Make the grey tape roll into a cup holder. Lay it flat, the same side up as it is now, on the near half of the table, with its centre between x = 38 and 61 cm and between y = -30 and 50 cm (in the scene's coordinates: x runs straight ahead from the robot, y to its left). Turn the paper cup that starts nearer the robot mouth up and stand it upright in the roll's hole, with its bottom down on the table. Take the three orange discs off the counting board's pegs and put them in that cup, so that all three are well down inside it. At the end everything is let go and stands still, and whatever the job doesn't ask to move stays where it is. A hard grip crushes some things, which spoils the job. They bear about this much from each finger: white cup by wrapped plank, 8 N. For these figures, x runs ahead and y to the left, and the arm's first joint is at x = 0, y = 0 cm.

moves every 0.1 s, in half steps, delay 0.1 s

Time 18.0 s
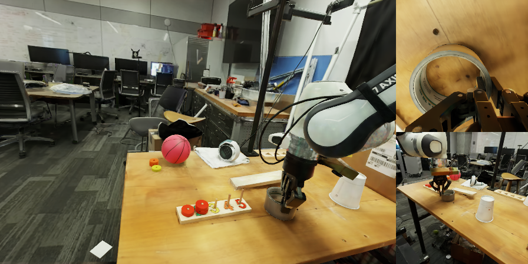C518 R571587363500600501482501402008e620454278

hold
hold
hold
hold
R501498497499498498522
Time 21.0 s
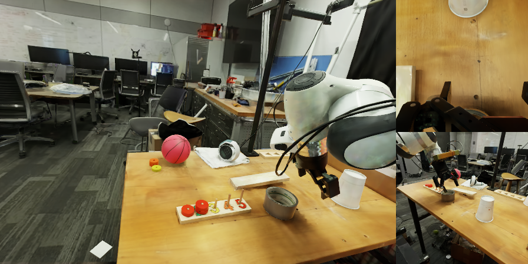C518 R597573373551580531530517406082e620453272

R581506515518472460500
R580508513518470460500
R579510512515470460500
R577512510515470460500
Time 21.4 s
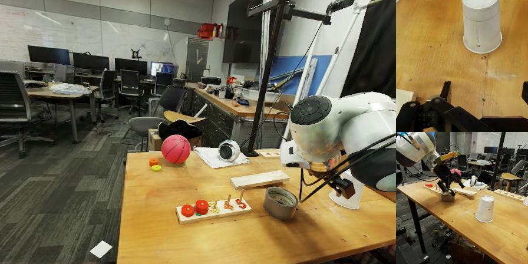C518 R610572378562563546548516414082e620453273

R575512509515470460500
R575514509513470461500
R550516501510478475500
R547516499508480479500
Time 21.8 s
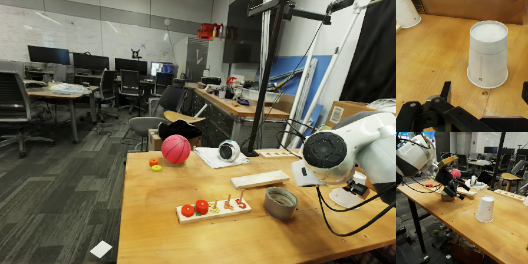C518 R620572382566545559562511422082e621454275

R545514500508482479500
R547514499507482477500
R535520492503486486500
R530522491502488489500
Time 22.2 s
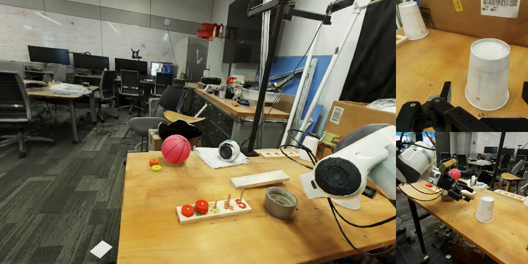C518 R626571384566534567569506428082e621454277

R527520490501488490500
R527518490501488490500
R526520488502490492500
R526520488502490492500
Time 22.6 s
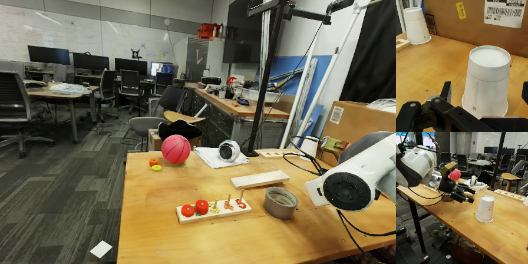C518 R630571386565528570573503432082e621454279

R525522487500490493500
R525522487500490493500
R521522484500492496500
R515522483
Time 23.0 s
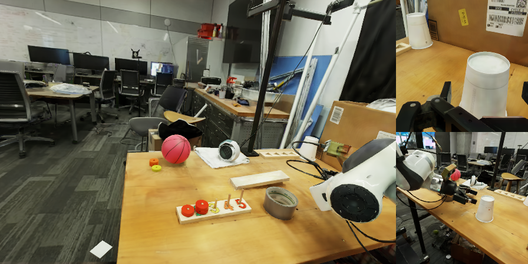C518 R632571387564523573575500434082e622455281

R509522480
R506522480
R506522480
R505518482
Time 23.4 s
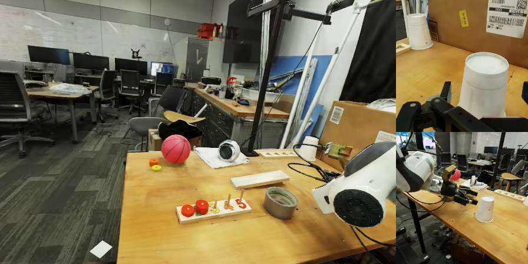C518 R633572386563523574576500435082e622455281

R504514488
R501508494
hold
R497502502
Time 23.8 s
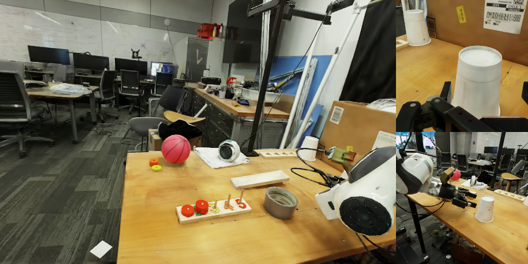C518 R634573384563523574576500435082e622455281

R497500502
R497498502
R497498502
R497496502
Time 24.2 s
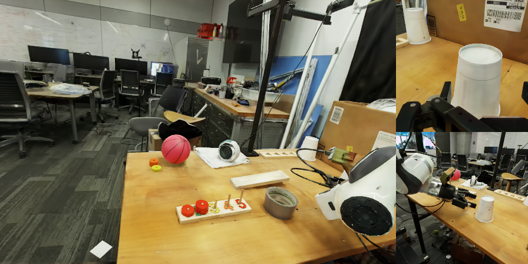C518 R634574384562524574577500436082e622455281

R498494504
R498494504
R499496503
hold
hold
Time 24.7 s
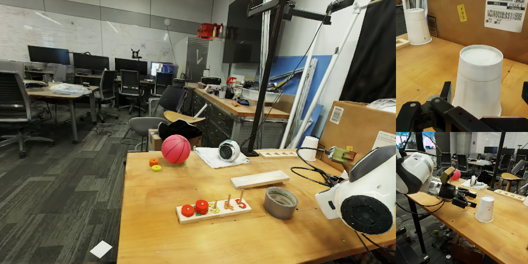C518 R634573385562524574577500436082e622455281

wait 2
R506502510
R516504521
R527508535
R537514547
R544520555
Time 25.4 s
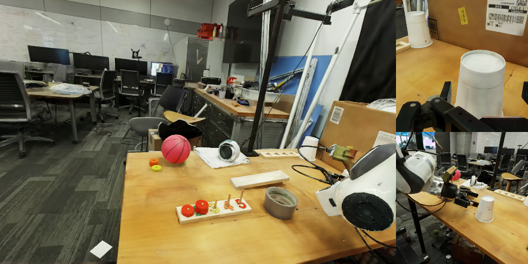C518 R636572388562523575577501436082e623455282

R546526558
R536538549
R525546536
R512552523496502500493
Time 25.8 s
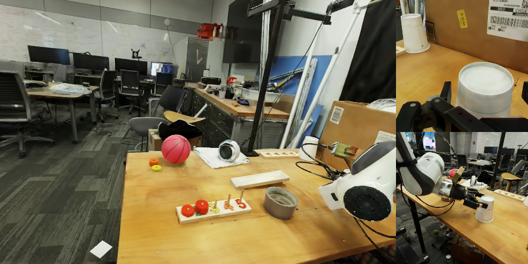C518 R642574395562524575577500436082e625457287

R504554514497502499493
R502550511
R503544508
R504536507
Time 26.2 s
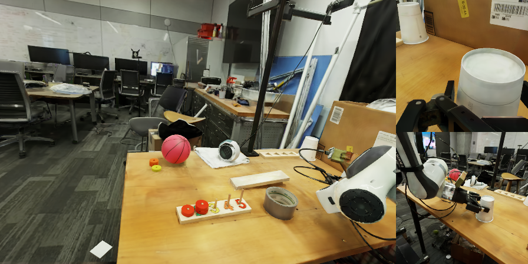C518 R642580396562526574577499436075e626459292

R506526506
R506522506
R505524504
R504530502
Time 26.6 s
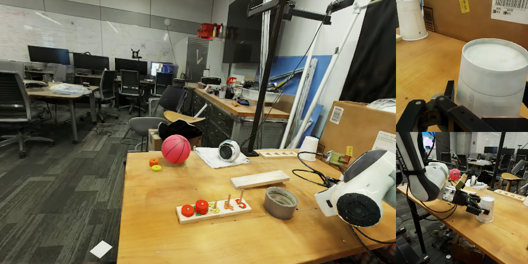C518 R642582396562526574577499436075e626460295

R504534502
R503532501
R502532499
R502532499
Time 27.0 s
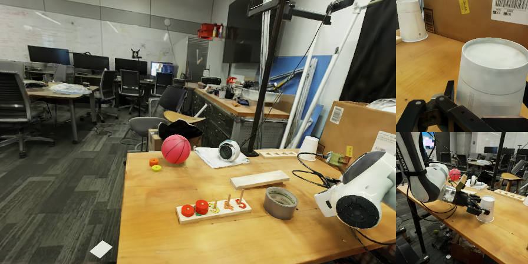C518 R643582397562525574577500436075e626461296

R502530499
R501530497
R501530497
R501530497
R501530497
R501530497
